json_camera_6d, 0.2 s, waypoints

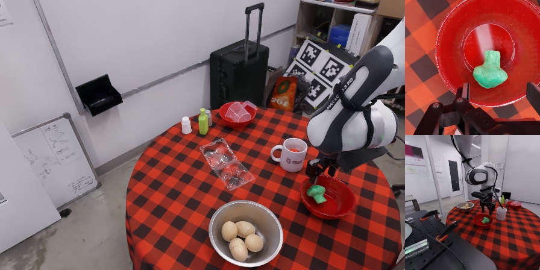R 369 134 848, 5 77 63, -90 30 -30, 72. Camera 750, -4 -77 -63
{"arm": {"position": [0.369, 0.134, 0.848], "rotation": [0.427, 0.557, -0.713, -0.903, 0.304, -0.304], "gripper": 0.072}}

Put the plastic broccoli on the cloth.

{"arm": {"position": [0.373, 0.164, 0.878], "rotation": [0.429, 0.555, -0.713, -0.902, 0.308, -0.302], "gripper": 0.072}}
